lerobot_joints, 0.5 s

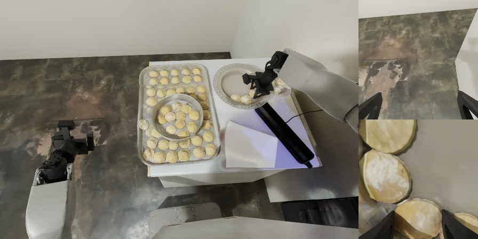R joints -47 -46 63 60 8 -12 70, 646 -387 89, -2 17 -99, 100 -9 -3, 53. L joints -23 17 14 -112 8 38 9, 477 414 145, 80 7 -60, -2 -99 -13, 89. Torso joints -137. Base. Head -6 63. Camera 166 52 814, 45 -6 -89, -11 -99 1
{"right_j1.pos": -47.0, "right_j2.pos": -46.4, "right_j3.pos": 62.6, "right_j4.pos": 60.0, "right_j5.pos": 7.9, "right_j6.pos": -11.7, "right_j7.pos": 69.8, "right_grip.pos": 59, "left_j1.pos": -23.3, "left_j2.pos": 17.4, "left_j3.pos": 14.3, "left_j4.pos": -111.9, "left_j5.pos": 8.1, "left_j6.pos": 37.7, "left_j7.pos": 9.3, "left_grip.pos": 99, "t1.pos": -137.0, "forward.pos": 0.0, "left.pos": 0.0, "turn_left.pos": 0.0, "pan.pos": -5.6, "tilt.pos": 63.4}

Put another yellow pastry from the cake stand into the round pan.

{"right_j1.pos": -47.6, "right_j2.pos": -48.1, "right_j3.pos": 62.4, "right_j4.pos": 63.3, "right_j5.pos": 7.8, "right_j6.pos": -13.3, "right_j7.pos": 71.9, "right_grip.pos": 57, "left_j1.pos": -23.3, "left_j2.pos": 17.4, "left_j3.pos": 14.3, "left_j4.pos": -111.9, "left_j5.pos": 8.1, "left_j6.pos": 37.7, "left_j7.pos": 9.3, "left_grip.pos": 99, "t1.pos": -137.0, "forward.pos": 0.0, "left.pos": 0.0, "turn_left.pos": 0.0, "pan.pos": -5.6, "tilt.pos": 63.4}
